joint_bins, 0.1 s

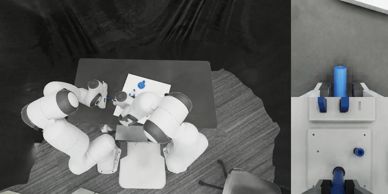R joints 38 21 9 -141 -11 161 119, 316 108 62, 1 0 -100, -31 -95 0, 16. L joints 36 27 -21 -146 45 167 110, 414 299 16, -1 0 -100, -100 2 1, 26. Camera 39 -43 1177, 31 1 -95, -2 -100 -1

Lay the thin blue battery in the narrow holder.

128 128 128 128 128 128 128 0 128 128 128 128 128 128 128 82
